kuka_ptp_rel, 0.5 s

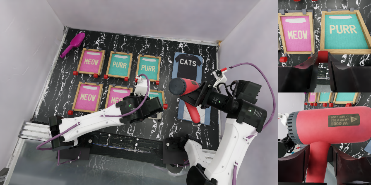R joints -24 63 73 -78 -58 -5, 205 -244 290, 53 68 -50, 16 -66 -73, 54. L joints -70 108 105 -71 -33 -59, 194 -43 183, 60 -3 -80, -9 -100 -3, 20. Camera 38 -43 856, 30 0 -95, 4 -100 1

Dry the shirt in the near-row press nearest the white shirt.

R: PTP_REL {A1 2.25, A2 6.48, A3 1.40, A4 6.24, A5 0.40, A6 4.17}
R: GRIP(34.5)
L: PTP_REL {A1 -5.57, A2 -2.43, A3 -13.37, A4 7.45, A5 -1.41, A6 -6.66}
L: GRIP(17.0)
